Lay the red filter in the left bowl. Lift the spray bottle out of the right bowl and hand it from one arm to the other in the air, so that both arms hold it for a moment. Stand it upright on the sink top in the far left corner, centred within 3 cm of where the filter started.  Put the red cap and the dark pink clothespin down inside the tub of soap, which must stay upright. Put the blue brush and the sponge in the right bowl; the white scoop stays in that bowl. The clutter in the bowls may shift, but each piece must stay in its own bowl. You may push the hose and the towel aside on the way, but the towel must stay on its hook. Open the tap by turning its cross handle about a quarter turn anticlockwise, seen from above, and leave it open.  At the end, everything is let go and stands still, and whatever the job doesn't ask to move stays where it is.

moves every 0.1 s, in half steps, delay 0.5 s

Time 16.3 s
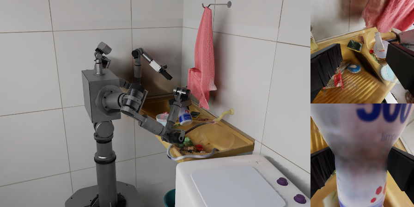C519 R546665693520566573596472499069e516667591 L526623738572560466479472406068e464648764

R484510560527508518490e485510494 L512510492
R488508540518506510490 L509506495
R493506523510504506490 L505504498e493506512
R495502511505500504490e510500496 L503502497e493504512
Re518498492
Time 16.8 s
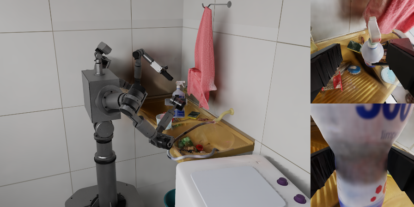C519 R541663716519539590598495482069e501673594 L529625737573560467480472406068e462649765

hold
hold
hold
hold
hold
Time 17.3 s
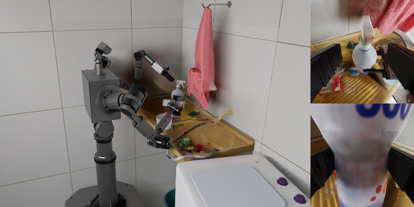C519 R538664724520528594597505478069e498675594 L531626736573560466479472406068e462650765

hold
L511510494499500497500
L522520488
L529532482
L535536478497500501500
L533534479
L528528484e490508504
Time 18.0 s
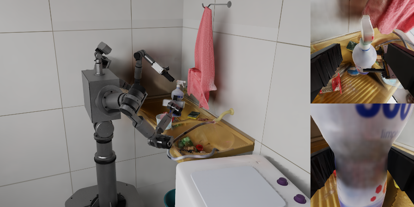C519 R538664724520528594597505478069e499675593 L531626736573559466479472406068e461650765

L522522488e493504512
L518520492
L511512494
L506508496499500502500
L503504497
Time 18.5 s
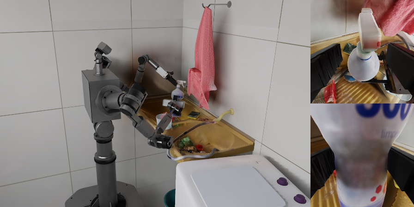C519 R538664724520528594597505478069e499675593 L540634731574558465479470407068e458655763

Le497498512
Le497498512
hold
L500500500500500500460
L500500500500500500460
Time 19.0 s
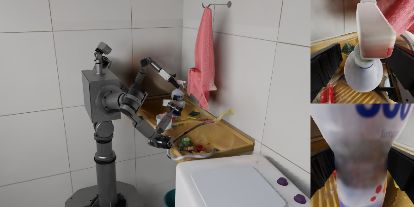C519 R538664724520528594597505478069e499675593 L543638729573559466480470407068e457656764

L500500500500500500460
L500500500500500500466
L500500500498498499468
L500500500498498499469
L500500500500500500470
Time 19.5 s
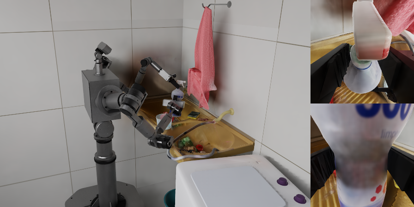C519 R538664724520528594597505478069e499675593 L543637729573559465479470407038e457656765

hold
hold
hold
hold
hold
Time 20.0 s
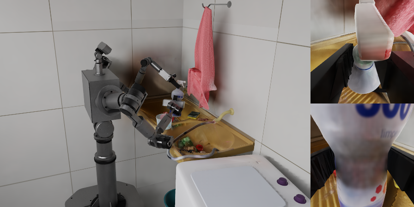C519 R538664724520528594597505478069e499675593 L543637729574558466480471407030e457656765

hold
hold
R500500500500500500514
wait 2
L500500500500500500474
L500500500500500500474
L500500500500500500474
R499498491
R497496481
R491488459
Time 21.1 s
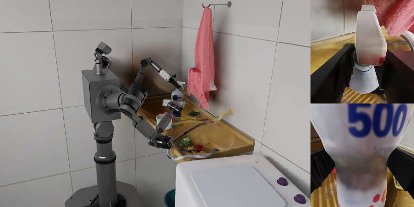C519 R538664724520528594597505478074e499675593 L543638729573559466480470407027e457656765

R488482441e514514450
R489478422498504499500e515516439 L498498516505496498490e499496519
R493482408494508498500 L495500528504488502490e495496522
R507488410487516499500 L490498554510478502490
R519494413482524501500 L486496576511466500490
R525500419480526502500 L485494587513462499490
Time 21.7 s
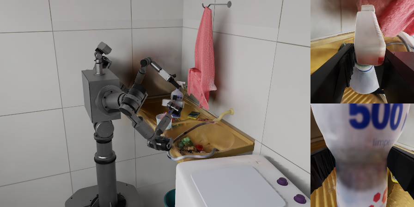C519 R537661718520528594597506478073e499676589 L543638728573559465480469407027e457656765

R529504425477528503500e520490508 L485494593514460502490
R532516433475528507500e532484516 L482494594515460500490
R535526441474526506500 L482494594515460500490e500496504
R541540454474524511500 L482494594514460502490e504494502
R539556464474520515500 L482492594515460500490
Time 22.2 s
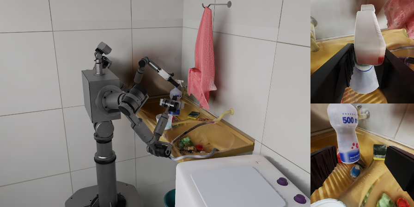C519 R538658694533538586593503463072e499679580 L541638743577562486500477403026e456655769

R539564475476516516500e530482512 L485494593514460502490
R540570482477516519500e532482511 L489494595513458501490
R543574481477516519500 L502490594511456500490
R540574482477514519500 L514488592508456501490
R540578482477512519500 L527486585506460500490
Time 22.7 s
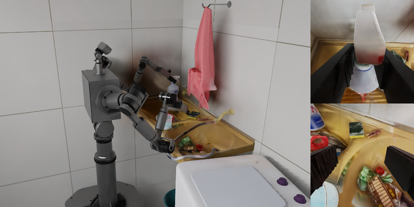C519 R548667678548561564581498441072e504676585 L536637769575562525539491408026e456653772

R541576485480512516500 L538486576504464502490e532462485
R537580483485510511500 L537488563502468501490e532462481
R535580484490506509500 L532492552500472500490
R528570486493504506500 L528500542500480500490
R523558486 L526504532500486500490
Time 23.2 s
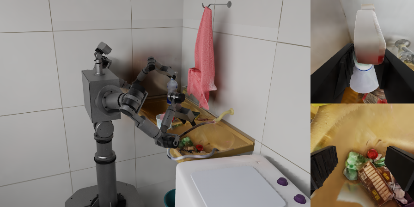C519 R559687672543581541572497430072e510672589 L536635795556558559572500431026e459647776

R515540491 L513510521500492500490
R507524494 L504510510
R501510498 L502506505
hold
hold
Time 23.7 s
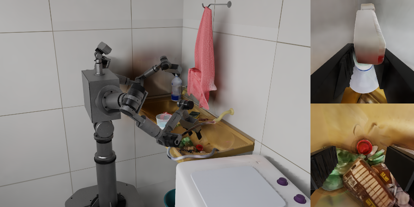C519 R569706668538588529566496425072e511670589 L545634811539558572588501452026e465638773

hold
L501500498
L500502500
L500504500
L500506500
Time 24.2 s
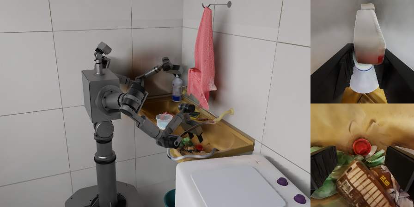C519 R571710668538588529566496425072e511671588 L546636813537558573589501454026e466637773

hold
L500502500
L500504500
L500506500
L500506500
hold
L500504500
L500500500
L500500500
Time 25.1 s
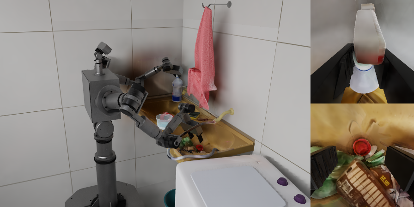C519 R571710668538588529566496425072e511671588 L546637813538557573589500454026e465638773

hold
hold
L500502500500500500530
L500500500500500500530
L500500500500500500517
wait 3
L494492489
L490484478
L482470460
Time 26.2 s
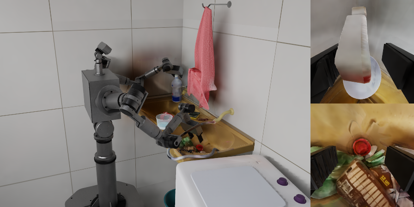C519 R571710668538588529566496425072e511671588 L546637813538557573589500454056e465638773

L474458448
L481466457
L491480475
L496490488
hold
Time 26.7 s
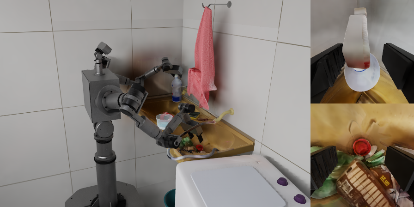C519 R571710668538588529566496425072e511671588 L544635810537557573589500455056e466638772

hold
hold
R506510500501498507490
R513518501505496515490
R519528501505496519500
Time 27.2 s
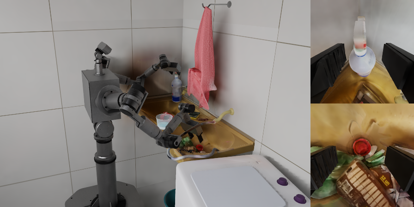C519 R571710668538588529566496425072e511671588 L541629802538557573589500454056e468636769

R524538506505496519500
R520542508504498512500
R515542511501500507500
R509534510
R505526509
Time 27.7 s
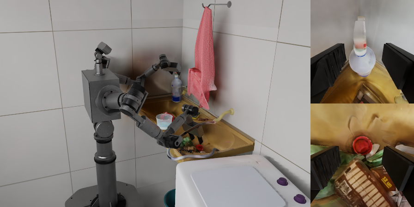C519 R572714667530590531568502427063e513670588 L541629802538557573589500454056e468636769

R503518508
R502510505
R502504501
hold
hold
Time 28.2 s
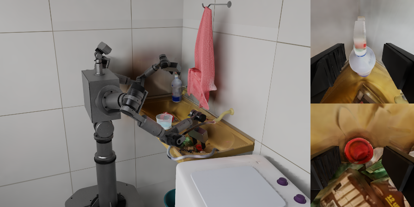C519 R577724670522592533569509428063e516667589 L541629802538557573589500454056e468636769

hold
R499502502
R501504503
R502504501
R500504500
R499504502
R501504503
R501504503
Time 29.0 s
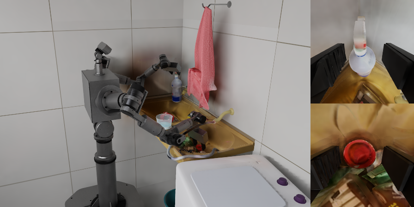C519 R577726671522592533569510428063e516667590 L541629802538557573589500454056e468636769

R501504503
R501504503
R502504501
R502504501
R499504502
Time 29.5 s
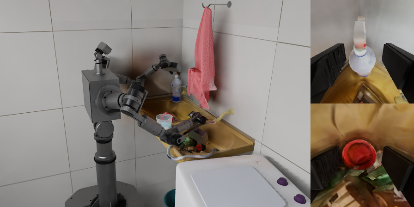C519 R577728671522592533569510428063e516667591 L541629802538557573589500454056e468636769

hold
hold
hold
hold
R500500500500500500460
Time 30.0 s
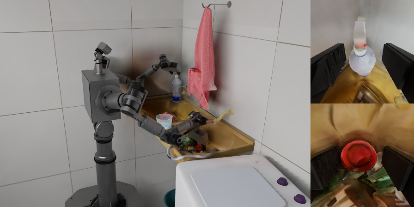C519 R578729672522592533569510428063e516667591 L541629802538557573589500454056e468636769

R500500500500500500460
R500500500500500500460
R500500500500500500460
R500500500500500500460
hold
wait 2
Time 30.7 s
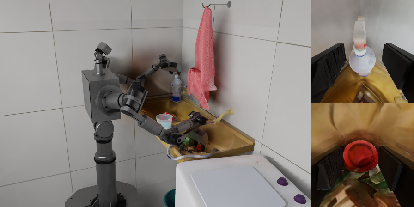C519 R577729672522592533569510428050e516667591 L541629802538557573589500454056e468636769

hold
R497488497502500496490
R493474495501502492490
R482444490501504483490
R471422486501506477490
R458406487501502481490
R449400487498498488490
R447396493498498495490
R448394496498496499490
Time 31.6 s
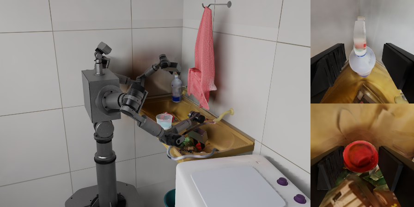C519 R577724671527590534568507427050e515668590 L541629802538557573589500454056e468636769

R446390495497494501490
R447392497497494501490
R443394502499494502490
R438396504499492502490
R420410515501490509490
